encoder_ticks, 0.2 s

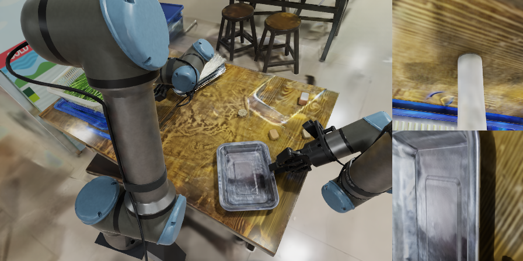R joints -47 -122 -143 22 137 37, 281 -33 40, -23 76 -61, 18 -58 -79, 30. L joints -86 -111 -118 -48 139 79, 481 474 95, -14 73 -67, -98 -20 -1, 44. Camera -114 4 743, 55 29 -78, 30 -94 -14
1509,663,425,2299,3607,2464,30,1070,781,707,1501,3630,2951,44

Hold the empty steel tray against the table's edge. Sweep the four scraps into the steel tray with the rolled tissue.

1511,664,423,2300,3606,2466,30,1070,779,706,1502,3630,2951,44
